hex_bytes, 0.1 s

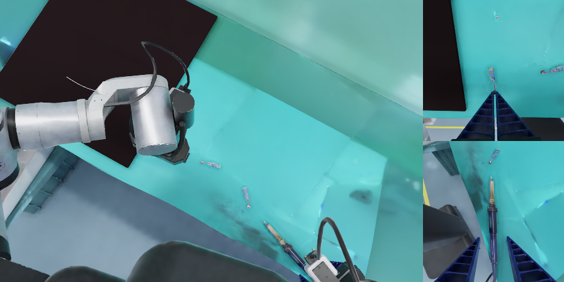R 199 1066 -24, -38 82 43, 75 0 66, 43. L -104 1083 216, 0 100 0, 91 0 -42, 5. Camera 1113, 0 98 22, 100 0 0

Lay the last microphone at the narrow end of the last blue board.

8008008008008008009337F47F780180B7FE7FFFA6
